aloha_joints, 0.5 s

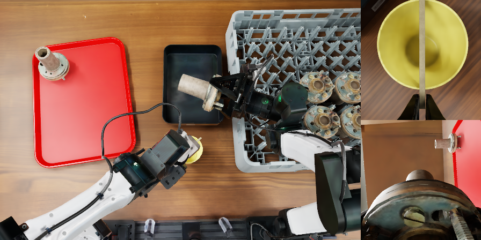R joints 5 95 32 62 -63 89, 337 -61 211, 35 94 -2, -4 0 -100, 93. L joints -47 73 39 -33 0 1, 182 41 91, 26 -31 -91, -76 -65 0, 8. Camera 42 30 909, 30 -1 -95, -3 -100 0
[-0.816, 1.271, 0.684, -0.570, 0.004, 0.022, 0.09, 0.095, 1.664, 0.556, 1.074, -1.098, 1.552, 0.98]

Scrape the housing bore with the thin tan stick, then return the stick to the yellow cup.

[-0.800, 1.159, 0.687, -0.600, 0.017, 0.042, 0.00, 0.095, 1.664, 0.556, 1.074, -1.098, 1.552, 0.55]
